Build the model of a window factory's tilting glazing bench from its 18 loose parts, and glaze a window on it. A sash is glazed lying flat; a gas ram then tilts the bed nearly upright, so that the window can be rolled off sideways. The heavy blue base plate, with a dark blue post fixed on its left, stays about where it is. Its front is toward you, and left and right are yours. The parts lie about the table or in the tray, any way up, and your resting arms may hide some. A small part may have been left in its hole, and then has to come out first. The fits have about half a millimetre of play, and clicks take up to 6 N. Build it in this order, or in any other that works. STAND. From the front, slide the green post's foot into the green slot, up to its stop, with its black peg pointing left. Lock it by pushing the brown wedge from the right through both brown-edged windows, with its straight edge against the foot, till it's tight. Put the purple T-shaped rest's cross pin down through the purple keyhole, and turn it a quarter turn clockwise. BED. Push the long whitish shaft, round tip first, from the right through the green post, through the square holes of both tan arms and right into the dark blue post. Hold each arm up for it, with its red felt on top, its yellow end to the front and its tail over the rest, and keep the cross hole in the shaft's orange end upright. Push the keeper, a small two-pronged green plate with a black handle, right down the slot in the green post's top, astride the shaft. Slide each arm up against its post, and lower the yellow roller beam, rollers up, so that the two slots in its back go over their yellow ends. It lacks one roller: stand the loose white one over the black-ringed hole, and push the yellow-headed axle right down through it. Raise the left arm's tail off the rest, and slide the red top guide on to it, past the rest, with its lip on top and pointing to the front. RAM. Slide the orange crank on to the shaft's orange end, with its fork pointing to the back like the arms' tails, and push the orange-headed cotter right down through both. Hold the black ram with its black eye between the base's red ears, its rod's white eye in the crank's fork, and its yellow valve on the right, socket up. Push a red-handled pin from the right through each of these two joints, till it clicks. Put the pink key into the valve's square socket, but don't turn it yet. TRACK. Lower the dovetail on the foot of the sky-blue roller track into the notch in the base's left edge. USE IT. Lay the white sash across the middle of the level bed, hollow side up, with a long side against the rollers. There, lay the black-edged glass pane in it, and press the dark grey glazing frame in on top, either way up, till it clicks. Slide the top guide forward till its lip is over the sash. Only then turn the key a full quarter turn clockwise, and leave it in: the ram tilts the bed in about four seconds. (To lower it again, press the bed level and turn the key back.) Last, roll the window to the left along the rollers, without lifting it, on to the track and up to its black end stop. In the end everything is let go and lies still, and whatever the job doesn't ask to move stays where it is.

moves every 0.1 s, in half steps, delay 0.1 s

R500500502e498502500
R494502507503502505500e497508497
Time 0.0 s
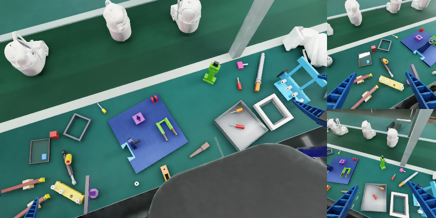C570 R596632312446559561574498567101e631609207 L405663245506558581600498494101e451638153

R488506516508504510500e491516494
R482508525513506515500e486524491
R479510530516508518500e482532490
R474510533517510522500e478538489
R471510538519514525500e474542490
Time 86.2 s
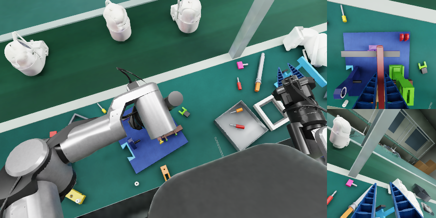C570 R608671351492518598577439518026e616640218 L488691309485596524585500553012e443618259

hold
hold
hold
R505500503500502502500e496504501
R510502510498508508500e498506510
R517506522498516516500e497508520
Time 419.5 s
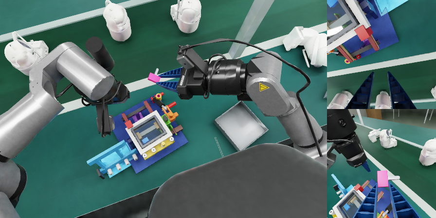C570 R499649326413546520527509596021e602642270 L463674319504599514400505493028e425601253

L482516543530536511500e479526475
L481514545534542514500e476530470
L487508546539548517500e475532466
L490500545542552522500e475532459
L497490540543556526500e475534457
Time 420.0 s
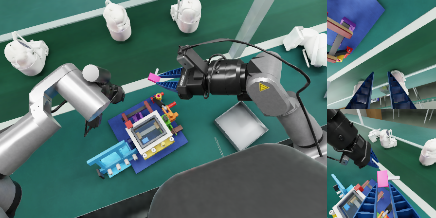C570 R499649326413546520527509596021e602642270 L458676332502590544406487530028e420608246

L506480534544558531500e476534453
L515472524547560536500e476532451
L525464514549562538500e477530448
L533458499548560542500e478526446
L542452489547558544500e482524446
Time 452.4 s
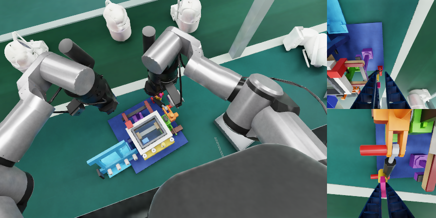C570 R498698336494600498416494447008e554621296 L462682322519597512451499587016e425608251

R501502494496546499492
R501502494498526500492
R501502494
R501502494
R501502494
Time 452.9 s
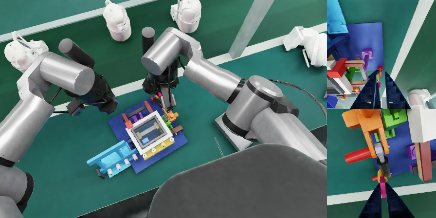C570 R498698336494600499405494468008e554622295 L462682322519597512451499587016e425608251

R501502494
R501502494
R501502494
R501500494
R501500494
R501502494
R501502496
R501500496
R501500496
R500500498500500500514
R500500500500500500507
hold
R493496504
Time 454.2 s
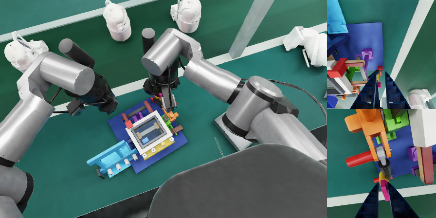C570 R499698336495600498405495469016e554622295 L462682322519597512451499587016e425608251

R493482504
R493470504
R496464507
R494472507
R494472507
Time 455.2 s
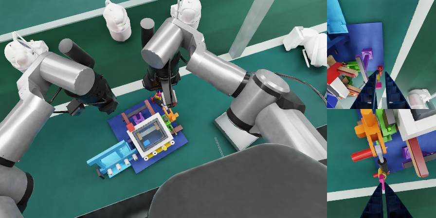C570 R499688335495600497405494469002e556618298 L462682322519597512451499587016e425608251

R496482507
R497490505
R495494503
R495496503
R495496503
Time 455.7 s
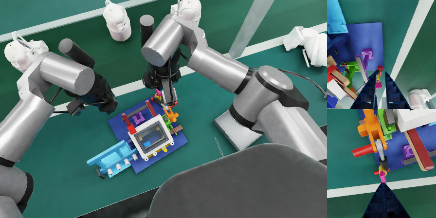C570 R499686336495600498405494469000e557617299 L462682322519597512451499587016e425608251

R495496503
R495496503
R497496503
hold
hold
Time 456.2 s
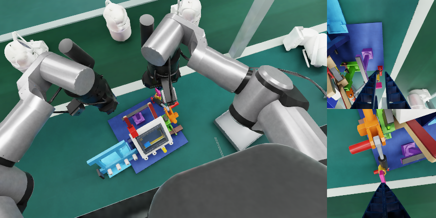C570 R499686336494600499405494469000e557616299 L462682322519597512451499587016e425608251

hold
hold
hold
hold
hold
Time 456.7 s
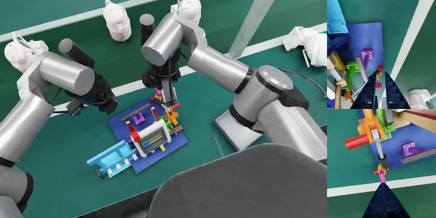C570 R499686336494600499405494469000e557616299 L462682322519597512451499587016e425608251

hold
hold
hold
hold
hold
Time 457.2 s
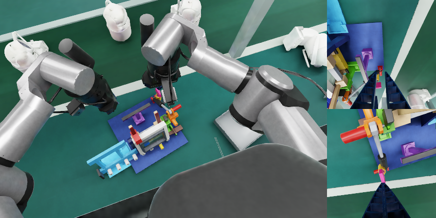C570 R499686336494600499405494469000e557616299 L462682322519597512451499587016e425608251

hold
hold
hold
hold
hold
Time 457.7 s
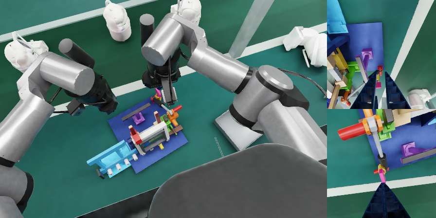C570 R499686336494600499405494469000e557616299 L462682322519597512451499587016e425608251

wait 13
R501502494498498501500e504504499
R506506481488498509500e521514499
R516510465477498521500e546528496
R531508456468498532500e572538492
R541498454466498539500e590546484
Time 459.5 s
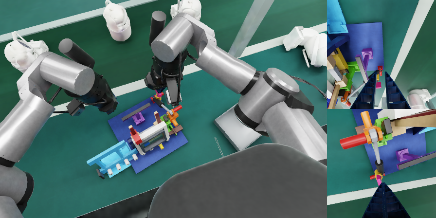C570 R500686332483598487408479468000e564620298 L462682322519597512451499587016e425608251

R556480462471500547500e604546475
R570462471478500552500e617544463
R588448481486500552500e622536452
R601436488497502551500e620526444
R607428492506502546500e615516438
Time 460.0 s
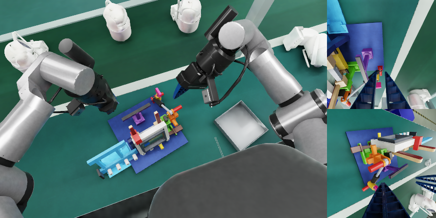C570 R514675324443576469429436472000e589629291 L462682322519597512451499587016e425608251

R607428490512502538500e605504438
R599430488516500530500e589494443
R584440484517498522500e571490451
R563456486513498513500e552488461
R538476488509500506500e530492476
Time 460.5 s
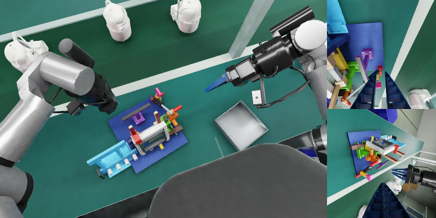C570 R537656321423559476452421461000e612629278 L462682322519597512451499587016e425608251

R518492494e513498489
R505500497
hold
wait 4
R490528491500500502500e494516488
R461590473504504509500e485554451
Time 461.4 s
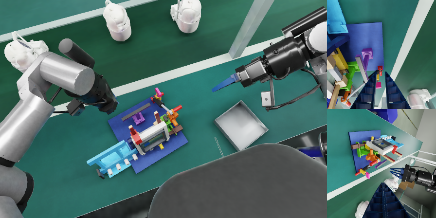C570 R540655320422558478453422459000e614630272 L462682322519597512451499587016e425608251

R430654441509510516500e472594401
R412680408514516520500e460608353
R413658398518522519500e450590333
R428612412517524514500e450560343
R456562443510518509500e463530393
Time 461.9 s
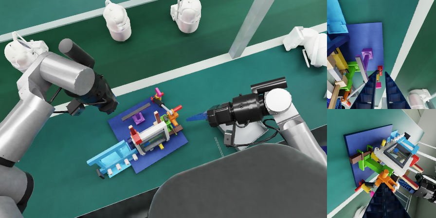C570 R522689305413549497458423452000e607648248 L462682322519597512451499587016e425608251

R484524474503508503500e482510453
R497504493
hold
hold
hold
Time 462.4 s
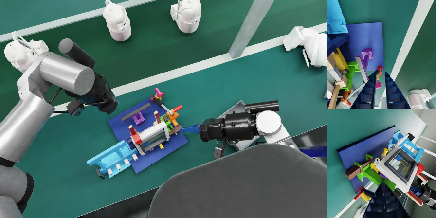C570 R518694300412547504457424451000e602652236 L462682322519597512451499587016e425608251

hold
R489506502
R477512501
R469512499
R469512499
R481506502
R484504500
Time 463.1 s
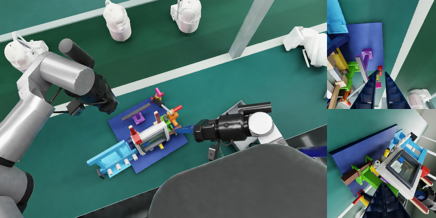C570 R513697300412547504457424452000e600653236 L462682322519597512451499587016e425608251

R480506499
R477506495
R479502493
R481500492
R482498490
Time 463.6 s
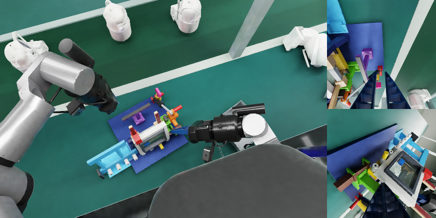C570 R509698299412547504457424452000e597654236 L462682322519597512451499587016e425608251

R478500487
R477500484
R475500484e503498497
R475500484e504498499
R475500482
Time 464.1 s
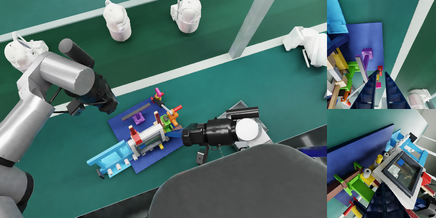C570 R504698296412547504457424452000e596655235 L462682322519597512451499587016e425608251

R477500482
R475500484
R475500484
R475498484
R475498484e505498503
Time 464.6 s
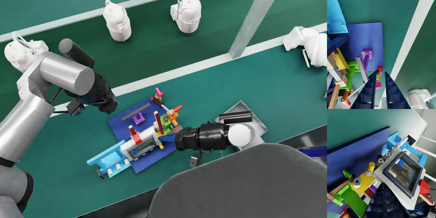C570 R498698293412547504457424452000e594655234 L462682322519597512451499587016e425608251

R475500484e507498504
R475500482
R475498484
R473498484
R475498484
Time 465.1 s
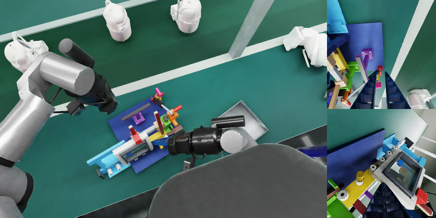C570 R492698289412547504457424452000e594655233 L462682322519597512451499587016e425608251

R475498484e504498507
R475498484e506498510
R475500482
R484500490
R483498492
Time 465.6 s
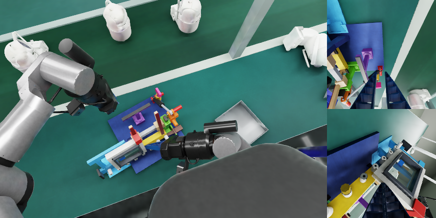C570 R487698285412547504457424452000e593656233 L462682322519597512451499587016e425608251

R482498490
R482498490e506498512
R484498490e511498515
R488500491
R486500489
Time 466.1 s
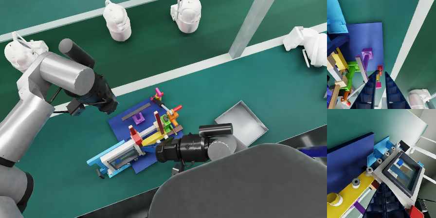C570 R483698283412547504457424452000e593656234 L462682322519597512451499587016e425608251

R489498493
R487498493
R489500495e504500509
R487500493e506498512
R491500494
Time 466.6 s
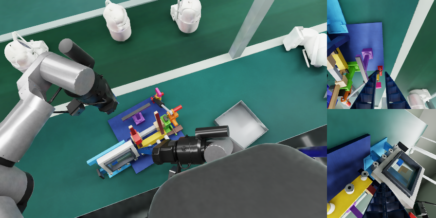C570 R481698282412547504457423452000e592656235 L462682322519597512451499587016e425608251

R491500494
R495500497
R493498496
R493498496
R491498494e506498512
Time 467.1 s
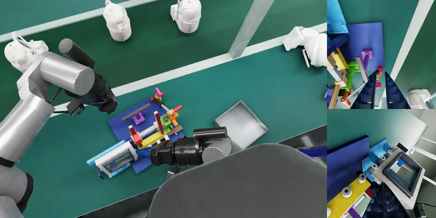C570 R479698281412547504457424452000e592656235 L462682322519597512451499587016e425608251

R493498494e509498514
R495500495
R493500496
R493500496
R493500496
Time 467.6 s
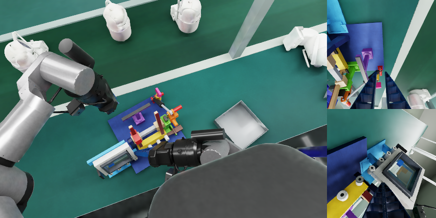C570 R478698280412547504457424452000e592656237 L462682322519597512451499587016e425608251

R493500496
R493500496
R493498496e504498511
R493498496e505498513
R497500497
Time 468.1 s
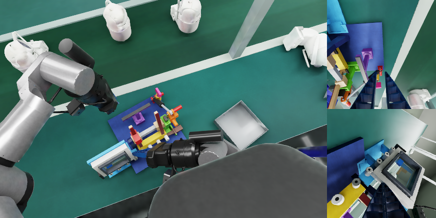C570 R476698279412547504457423452000e592656237 L462682322519597512451499587016e425608251

hold
hold
hold
R505500503
R511500507
R521496507
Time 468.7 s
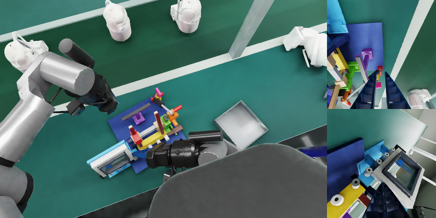C570 R477698279412547504457424452000e593656238 L462682322519597512451499587016e425608251

R525492506
R522496503
R518496502
R518492500
R520492501
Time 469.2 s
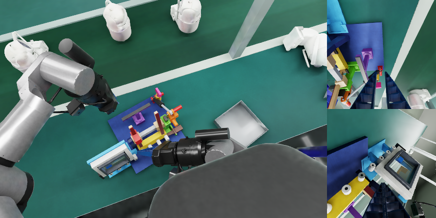C570 R481697280412547504457424451000e597654238 L462682322519597512451499587016e425608251

R519494498
R516494500
R515494499
R515496499
R513496499
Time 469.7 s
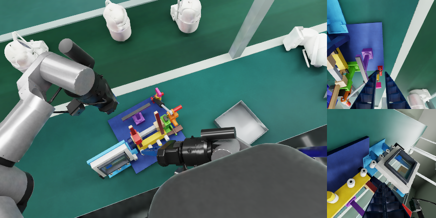C570 R485695280412547504457424451000e600653238 L462682322519597512451499587016e425608251

R513496499
R510496500
R510498500
R508498500
R509498498
